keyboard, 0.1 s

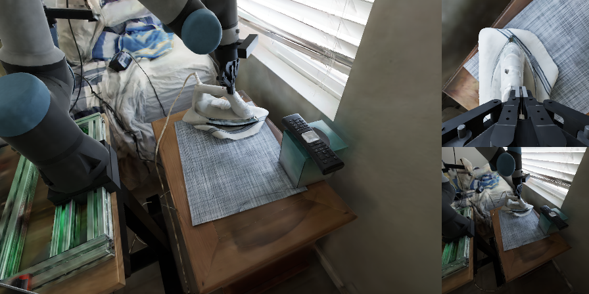R -19 404 619, -1 100 -1, -43 -1 -90, 1. Camera 559, -10 74 67, 99 13 0

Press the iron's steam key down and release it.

> r6 w1 z23
